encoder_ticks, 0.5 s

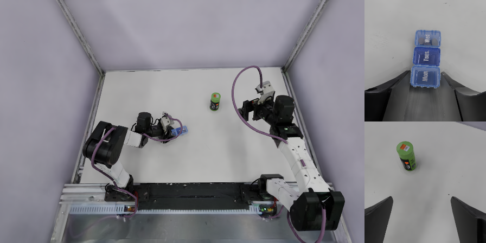R joints 1 56 42 -9 -21 -9, 328 -242 212, 85 38 -37, 41 -91 -1, 87. L joints -17 98 28 34 45 27, 299 100 24, 34 -84 -42, -93 -38 2, 44. Camera -169 19 955, 50 4 -87, 0 -100 -4
2059,2685,2522,1948,1807,1949,87,1859,3166,2369,2432,2564,2353,44

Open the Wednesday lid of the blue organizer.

2091,2756,2407,2159,1546,1887,87,1859,3155,2372,2413,2572,2361,0
